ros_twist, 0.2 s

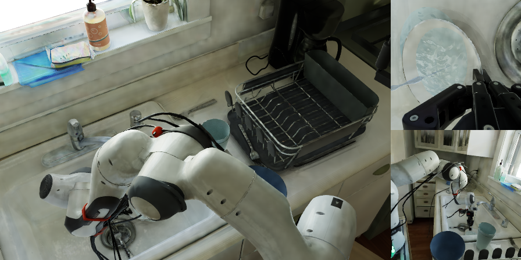R 595 17 -157, -24 -54 -81, 25 77 -59, 3. Camera -56 425 1071, 44 -51 -74, -76 -65 0

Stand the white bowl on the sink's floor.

twist: {linear: {x: 0.009, y: 0.002, z: 0.003}, angular: {x: 0.00, y: -0.01, z: 0.02}}
gripper: {position: 0.000}
